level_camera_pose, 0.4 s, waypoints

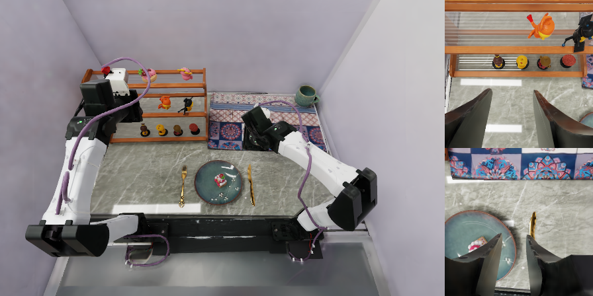R 124 676 424, -7 81 59, 99 11 -3, 32. L -305 534 474, -2 49 87, 100 1 2, 54. Camera 859, 2 86 52, 100 -2 0
R531669356493581559599511497032 L424633369498549587600501502054

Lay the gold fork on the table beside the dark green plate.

R530670357492579560599512497032 L424634369499549587600500501054
